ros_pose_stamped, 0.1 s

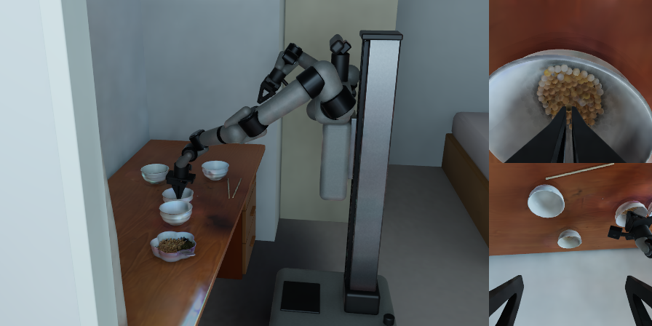R 272 -240 370, 55 7 -83, -1 100 8, 89. L 554 14 43, 12 -2 -99, -99 -2 -12, 5. Camera 70 1790 845, 12 -93 -34, -99 -13 0
right_pose: {position: {x: 0.2722, y: -0.2403, z: 0.3705}, orientation: {x: 0.007, y: 0.957, z: 0.038, w: 0.288}}
right_gripper: {position: 0.0892}
left_pose: {position: {x: 0.5543, y: 0.0135, z: 0.0426}, orientation: {x: -0.712, y: 0.699, z: -0.052, w: 0.035}}
left_gripper: {position: 0.0046}

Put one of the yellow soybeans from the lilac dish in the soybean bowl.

left_pose: {position: {x: 0.5571, y: 0.0100, z: 0.0423}, orientation: {x: -0.707, y: 0.703, z: -0.059, w: 0.039}}
left_gripper: {position: 0.0022}
